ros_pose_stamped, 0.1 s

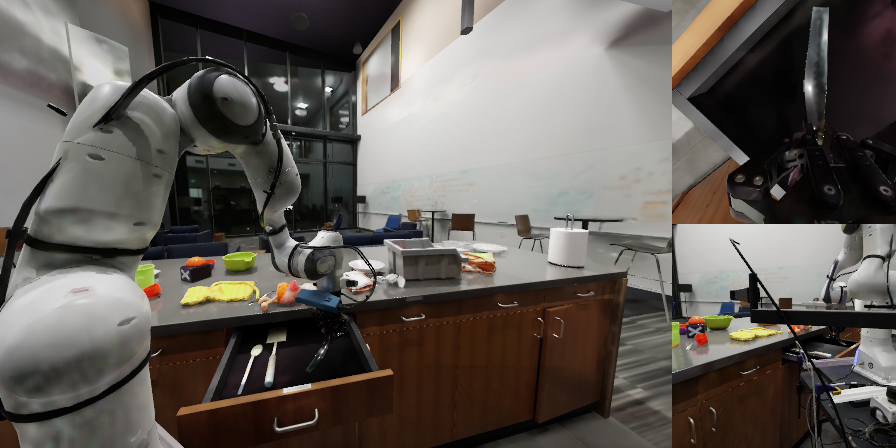R 476 -95 -28, -3 1 -100, 4 100 0, 17. Camera -78 -401 409, 89 44 -11, 45 -90 -1
pose: {position: {x: 0.4761, y: -0.0951, z: -0.0276}, orientation: {x: -0.022, y: -1.000, z: -0.002, w: 0.015}}
gripper: {position: 0.0165}

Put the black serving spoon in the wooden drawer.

pose: {position: {x: 0.4884, y: -0.0987, z: -0.0684}, orientation: {x: -0.014, y: -1.000, z: -0.001, w: 0.000}}
gripper: {position: 0.0001}
